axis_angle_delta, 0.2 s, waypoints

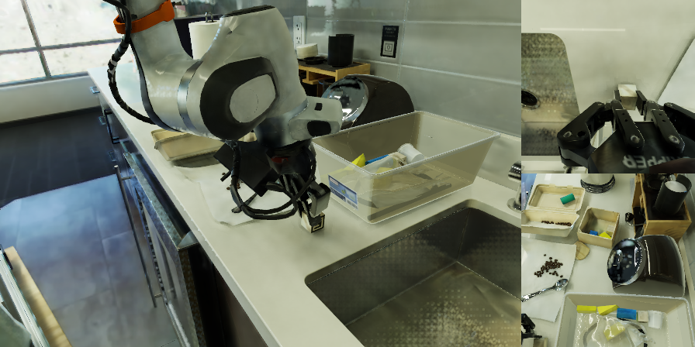R 486 -126 34, 25 -8 -97, 28 96 0, 29. Camera 79 -440 377, 61 65 -45, 70 -71 -6

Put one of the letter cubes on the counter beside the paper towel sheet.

position: -0.1 0.0 0.2; rotation: -0.17 0.82 0.54 0.1; gripper: 4.7
